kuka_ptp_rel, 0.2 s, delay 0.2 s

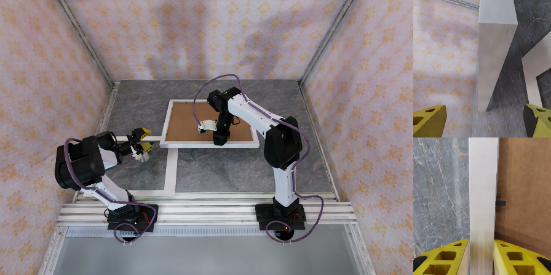R joints 35 119 104 -80 -18 -54, 281 -47 115, -25 20 -95, 97 -1 -26, 17. L joints 26 98 24 37 76 112, 313 260 93, 55 -82 -15, -30 -2 -96, 64. Camera -112 3 852, 49 0 -87, 0 -100 0

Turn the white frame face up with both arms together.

R: PTP_REL {A1 0.05, A2 0.04, A3 0.02, A4 0.06, A5 -0.02, A6 0.00}
R: GRIP(0.0)
L: GRIP(64.9)
